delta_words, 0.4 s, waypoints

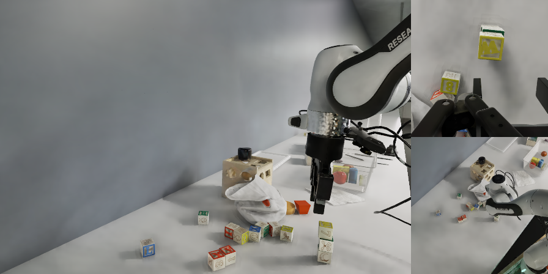R 263 266 592, -2 100 3, -25 3 -97, 58. Camera 413, 0 19 98, 100 -2 0

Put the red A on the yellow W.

R left 152 down 44 near 6 tipnear 2 ccw 32 tipright 2 close 1
